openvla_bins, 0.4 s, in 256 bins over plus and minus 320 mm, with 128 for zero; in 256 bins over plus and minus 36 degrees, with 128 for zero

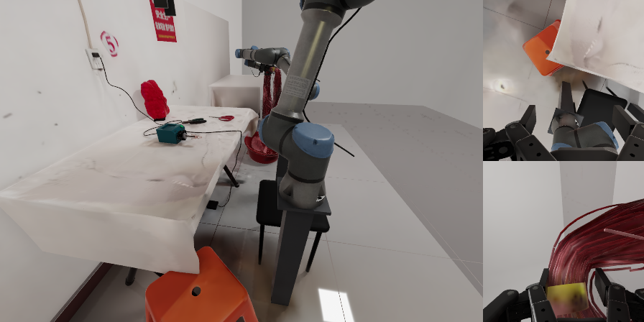R 343 -928 1915, 96 19 20, -27 76 58, 53. L -141 -280 355, 1 86 52, -15 -51 85, 86. Camera 1159, 0 -86 -52

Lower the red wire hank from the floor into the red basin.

128 135 134 130 129 127 46 128 128 128 128 128 128 252
